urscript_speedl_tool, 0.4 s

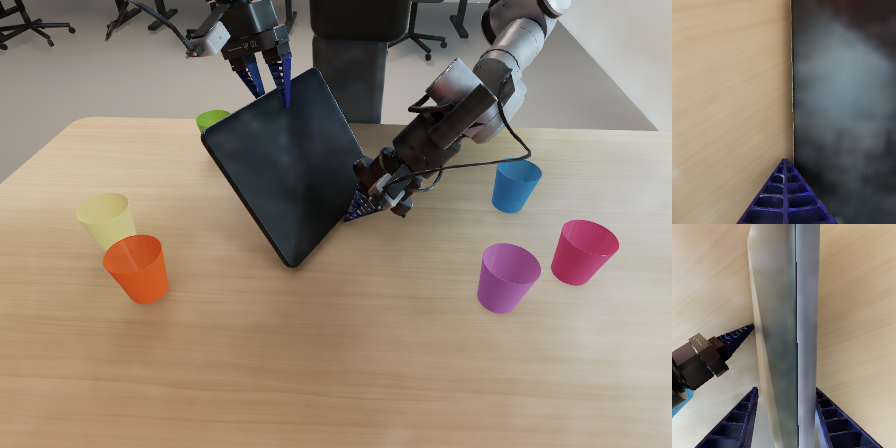R -97 296 626, 25 94 -24, -81 34 48, 44. L 26 485 559, -65 75 -9, -71 -56 42, 0. Camera 497, 1 67 75, 100 -1 0

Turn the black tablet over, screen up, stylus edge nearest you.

speedl(in_tool([-0.003, -0.082, 0.016, -0.11, 0.14, -0.02]), a=5) # right
rq_move(178) # right
speedl(in_tool([0.000, -0.001, -0.001, 0.00, 0.00, 0.00]), a=5) # left
rq_move(255) # left
